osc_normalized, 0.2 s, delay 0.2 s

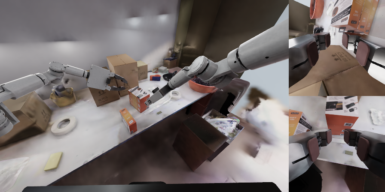R 603 -29 152, 49 35 -80, 65 -75 7, 45. L 782 175 192, 39 -74 -54, -48 33 -81, 45. Base. Camera 56 2 639, 79 1 -62, -1 -100 -2

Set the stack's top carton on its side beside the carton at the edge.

[0.043, 0.039, -0.041, -0.008, -0.006, 0.000, 0.11, 0.023, -0.058, -0.041, 0.001, 0.004, 0.004, 0.13, 0.000, 0.000, 0.000]
